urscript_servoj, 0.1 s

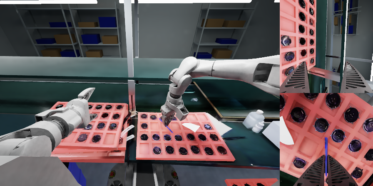R joints -3 -40 -96 -87 -50 65 45, 254 -137 43, 9 5 -99, -48 88 0, 6. L joints 129 -18 -10 -166 -96 20 53, 180 244 275, 93 -2 -37, 37 1 93, 119. Base. Camera -236 26 602, 84 0 -55, 0 -100 0
servoj([-0.0531, -0.7055, -1.6704, -1.5116, -0.8674, 1.1272, 0.7917]) # right
rq_move(242) # right
servoj([2.2448, -0.3065, -0.1693, -2.9049, -1.6811, 0.3405, 0.9311]) # left
rq_move(2) # left
set_base([0.000, 0.000, 0.0000])

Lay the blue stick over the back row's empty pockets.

servoj([-0.0231, -0.7127, -1.6735, -1.5233, -0.8131, 1.1399, 0.8260]) # right
rq_move(249) # right
